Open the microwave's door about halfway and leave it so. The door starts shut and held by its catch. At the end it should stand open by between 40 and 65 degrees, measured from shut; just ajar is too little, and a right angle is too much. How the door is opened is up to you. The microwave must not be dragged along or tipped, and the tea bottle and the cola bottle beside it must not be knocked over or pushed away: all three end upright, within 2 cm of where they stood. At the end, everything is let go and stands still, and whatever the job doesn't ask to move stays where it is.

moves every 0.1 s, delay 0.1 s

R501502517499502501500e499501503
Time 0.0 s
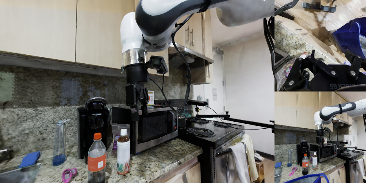C497 R501524336509600497463501407087e610453305

R507508564498507503500e496502513
R522517626498514507500e494504525
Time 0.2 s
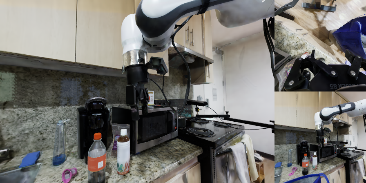C497 R504526355506600496455499411087e609454309

R551524671499518510500e495507535
R537515603500510506500e498504522
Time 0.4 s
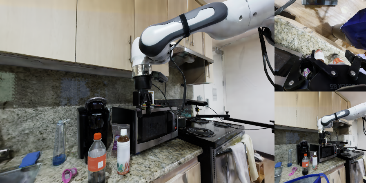C497 R517532390499600495444495417087e609455316

R557512601502511505500e502505522
R591512625507518505500e505506527
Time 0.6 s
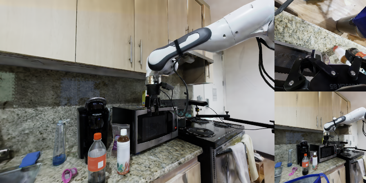C497 R528533409496600499436497423087e610456321

R590514611504513505500e506505524
R588514581504509503500e507505520
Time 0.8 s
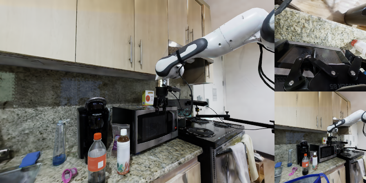C497 R552537434492600502429496430087e611457325

R570504559507511500500e505504514
R595507566506511500500e510504517
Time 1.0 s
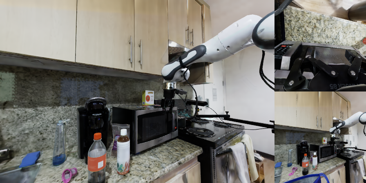C497 R571538448493599508422500437087e614458330

R544504525501503502500e505502507
R481498495
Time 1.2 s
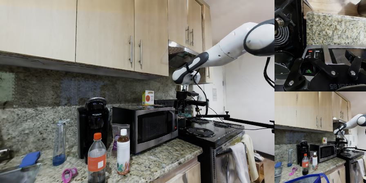C497 R578539452492599509422499438087e614458331

R487500496
R510500504
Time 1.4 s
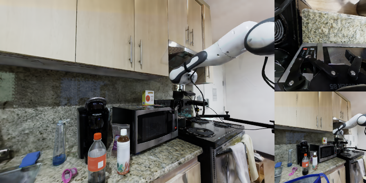C497 R575539451492599509422500438087e614458331

R504499501
R495499498
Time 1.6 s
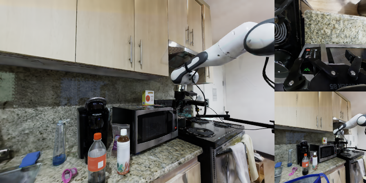C497 R574539451492599509422499437087e614458330

hold
R504500501
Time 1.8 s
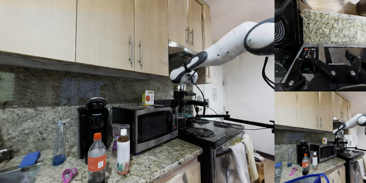C497 R574539451492599509422500438087e614458330

hold
hold
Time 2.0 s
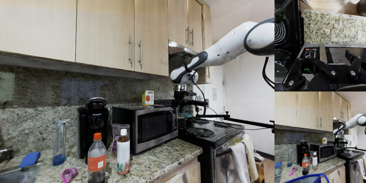C497 R575539451492599509422500437087e614458330

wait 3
R498504510500500499491
R496508519500500499491
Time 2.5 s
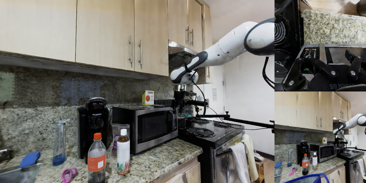C497 R574539453493599509422500437081e612459332

R497508518500500500494
R496507514500500501487
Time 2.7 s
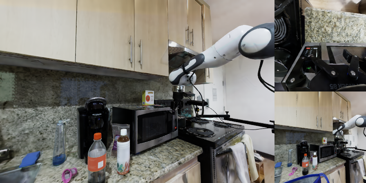C497 R573542456493599509422501438078e611460334

R496502511500500501487
R495505513500500500489
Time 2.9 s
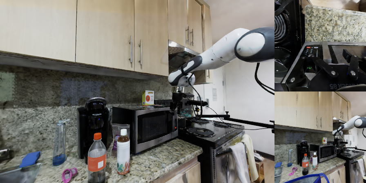C497 R573542458493599510422500438066e609462337

R496507510
R496503507500500500492
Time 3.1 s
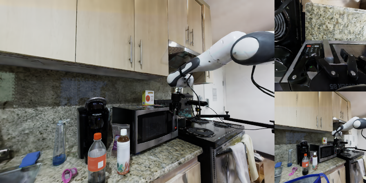C497 R572544460493599509422501438065e608463338

R496501506500500500492
R496503506500500500494
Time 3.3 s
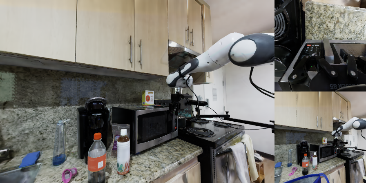C497 R571543461493599510422501437057e607464339

R496505506
R496503506
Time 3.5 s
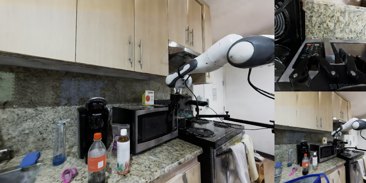C497 R571545462493599510422501437057e607465340

R497501505500500501487
R497501504500500501487
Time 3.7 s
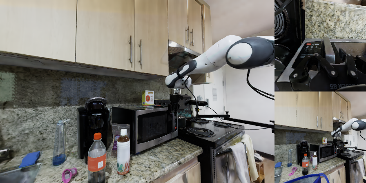C497 R570545463493599510422501438049e606466341

R499501502500500500460
R499501502500500500460
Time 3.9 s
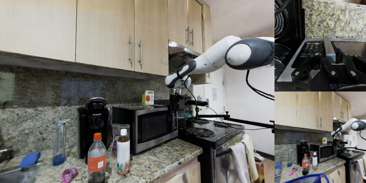C497 R570545463493599510422501437044e606466341

R499501501500500500460
R499501501500500500465
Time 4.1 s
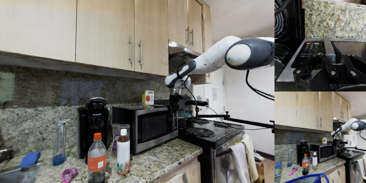C497 R570545463493599510422501437028e606466341

R498501500499500500472
R498501500499500500472
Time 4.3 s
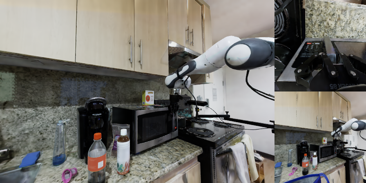C497 R570545463493599510422501437028e606466342

R498501500499500500472
R498501500
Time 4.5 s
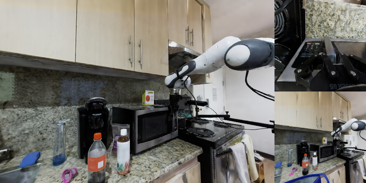C497 R570545463493599509422501437028e606466342

R498501500
R498501500
R500501496500502501490
R503501492500503501490
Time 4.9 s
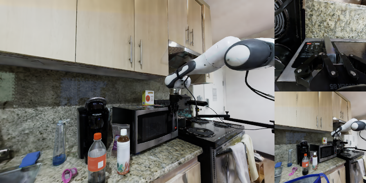C497 R570545463493599510422501438028e606466341

R507501484500506500490
R512501476499507499490
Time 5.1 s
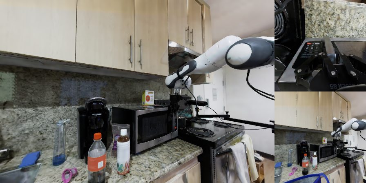C497 R571545462493599511419501441028e607464339

R515501467498508499490
R515501464498509500490
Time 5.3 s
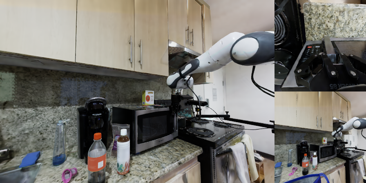C497 R574545456494599510415500447028e610461335

R512500467500510500490
R510500469501510500490
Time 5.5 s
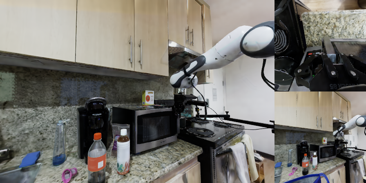C497 R578545448495599510411500455028e615457328

R509500468501510500490
R508500468501510500490
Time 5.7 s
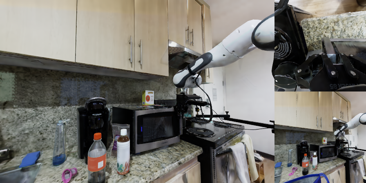C497 R579545443495599511408500460028e618455324

R506500468500510500490
R505500468500510500490
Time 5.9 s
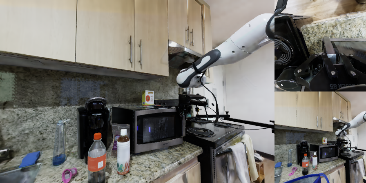C497 R581545436496599511405500467028e623453319

R504500467500510500490
R503500467501510500490
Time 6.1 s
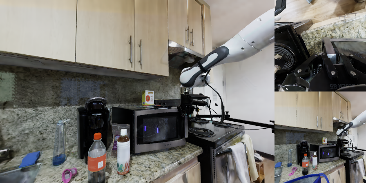C497 R582545428497599511403500477028e628452313

R502500467501509500490
R501500468501509500490
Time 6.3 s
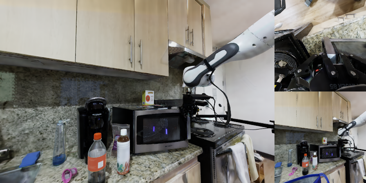C497 R583545423498599511402500482028e632451309

R499500467501510500490
R498500467500510500490
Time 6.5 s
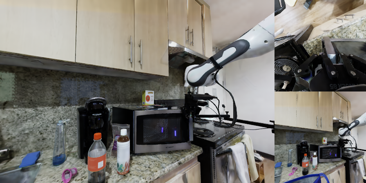C497 R583545416499599512401500490028e636451304

R497500468500510500490
R496500469500509500490
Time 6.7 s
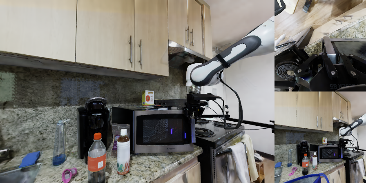C497 R582545407500599511400500499028e640451298

R495500470500509500490
R494500471501508500490
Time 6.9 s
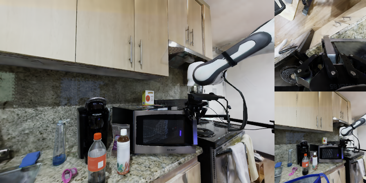C497 R582545403501599511400500505028e642452295

R494500475501507500490
R494500479500506500490
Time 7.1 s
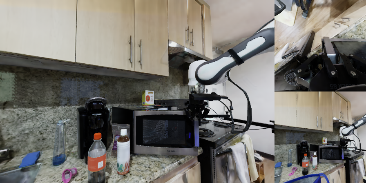C497 R580545396501599512401500512028e644452291

R496500487500504500490
R496500490500503500490
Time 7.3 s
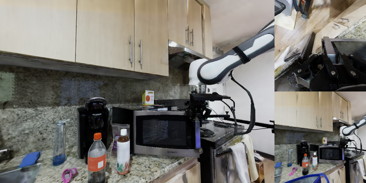C497 R580545394502599511401500514028e645453290

R496500489500503500490
R496500489500503500490
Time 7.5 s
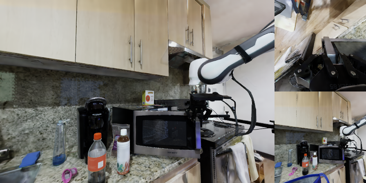C497 R579545392502599511401500516028e645453289

R497500492500502500490
R497500494500502500490
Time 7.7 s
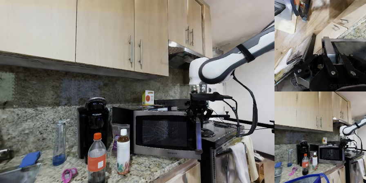C497 R579545390503599511402500518028e646453288

R497500493500502500490
R497500493500502500490
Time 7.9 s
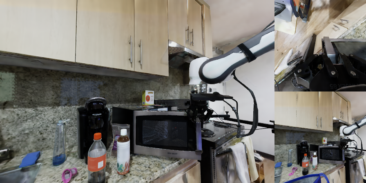C497 R578545389503599511402501520028e646453287

R497500493500502501490
R498500496
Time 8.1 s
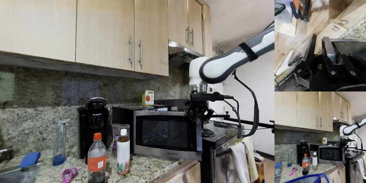C497 R578545388503599511402501521028e647453286

R499500498
hold
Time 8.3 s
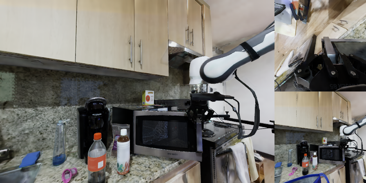C497 R578545387503599511402500522028e647454286

hold
R500500500501500500540
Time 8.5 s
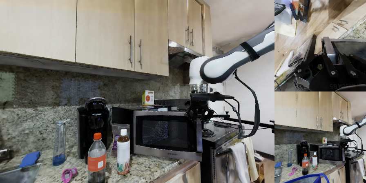C497 R578545387502599511402500521028e647454286

R500500500501500500540
R499499500500500500540
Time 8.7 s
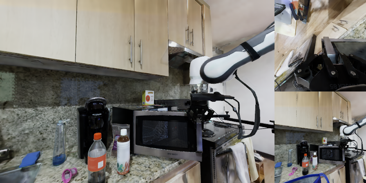C497 R577545387502599512402499521036e647454286

R501498499500501499540
R500490495500500499540
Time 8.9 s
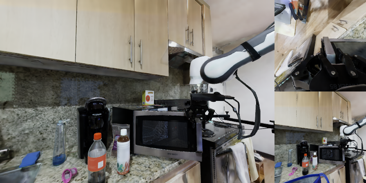C497 R577545387502599511402500522053e647454285

R498482490500500499534
R497466480500500500525
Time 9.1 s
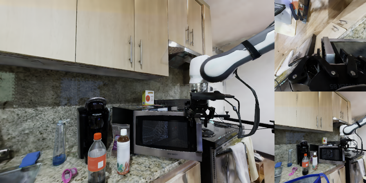C497 R577541385503599512402500521070e648454284

R495456474500500500517
R495453472500501500508
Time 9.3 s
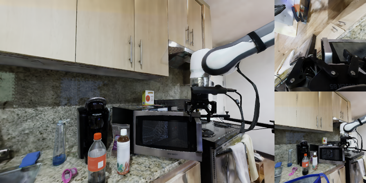C497 R576529379502599512402499521087e652457279

R495457474
R497478486
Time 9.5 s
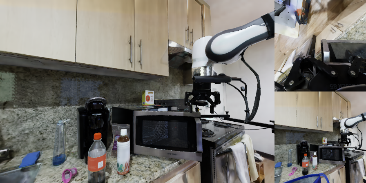C497 R575521374502599512402499522087e654458277

R500494496
R501504502
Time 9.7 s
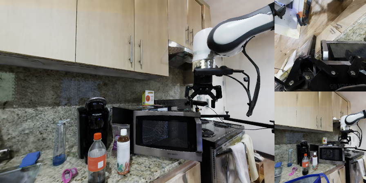C497 R575521373502599511402500522087e654458276

R500501502
hold
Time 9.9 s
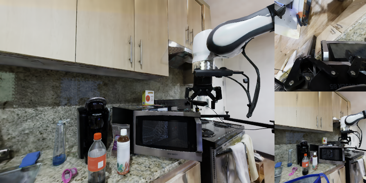C497 R575521374502599512402499522087e654458277

hold
hold
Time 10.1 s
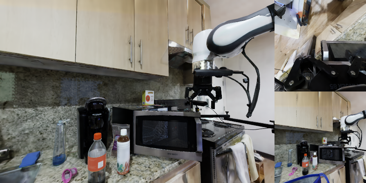C497 R575521374502599512402499522087e654458277

hold
hold
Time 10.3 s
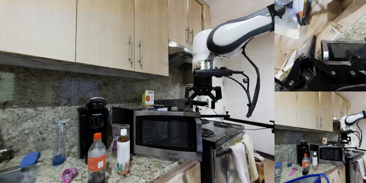C497 R575521374502599512402500522087e654458277

hold
hold
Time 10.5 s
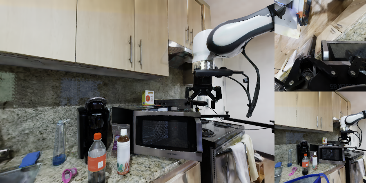C497 R575521374502599512402500522087e654458277

hold
hold
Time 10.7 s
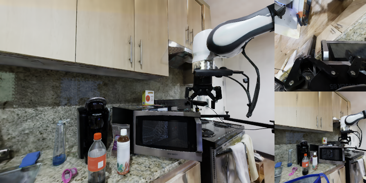C497 R575521374502599512402500522087e654458277

hold
hold
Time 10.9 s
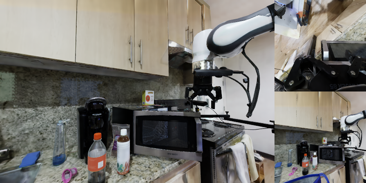C497 R575521374502599512402500522087e654458277

hold
hold
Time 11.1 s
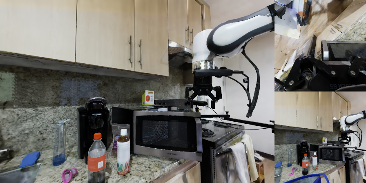C497 R575521374502599512402500522087e654458277

done
